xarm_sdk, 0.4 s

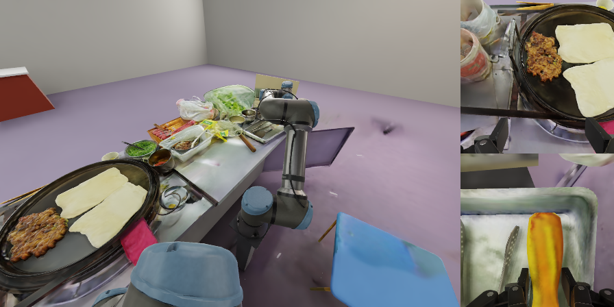R 270 -1127 125, -1 -17 -99, -100 6 0, 41. L 377 360 430, 49 -1 -87, -2 -100 -1, 88. Camera -120 0 728, 49 -58 -66, -77 -64 0
right.set_servo_cartesian([270.0, -1127.5, 124.7, -179.7, -9.9, -93.6])
right.set_gripper_position(399)
left.set_servo_cartesian([377.0, 359.9, 430.0, -179.6, -29.7, -1.5])
left.set_gripper_position(850)

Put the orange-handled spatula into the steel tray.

right.set_servo_cartesian([265.4, -1131.9, 121.5, -180.0, -10.1, -93.3])
right.set_gripper_position(13)
